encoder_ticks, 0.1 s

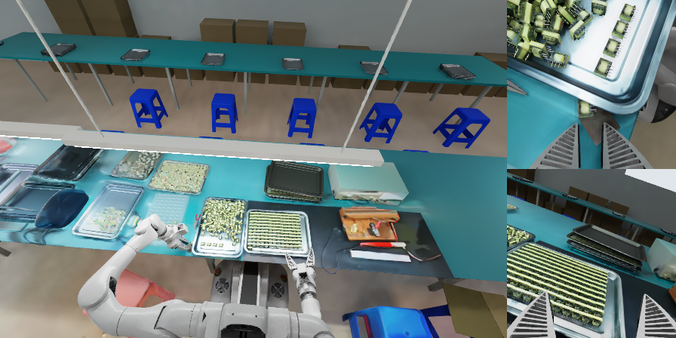R joints -156 5 5 -168 -20 -23 17, 365 -244 156, 93 4 -36, 15 -94 30, 119. L joints 107 88 -13 -108 -25 36 -65, 403 385 15, 11 -29 -95, -91 -42 2, 29. Camera -93 -12 1260, 68 3 -74, 7 -100 3
278,2100,2103,142,1817,1789,2244,119,3265,3053,1903,822,1760,2455,1309,29

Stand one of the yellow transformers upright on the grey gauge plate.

278,2100,2103,142,1817,1789,2244,119,3001,3042,2142,777,1838,2512,1261,30
